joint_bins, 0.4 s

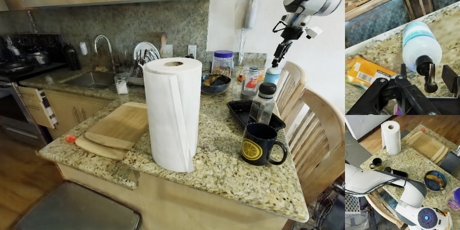R joints -10 29 -29 -80 24 112 -52, 635 -365 156, 19 4 -98, -15 99 1, 54. Camera 248 589 388, 69 -50 -52, -60 -80 -3

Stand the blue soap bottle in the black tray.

128 129 129 127 128 130 128 158
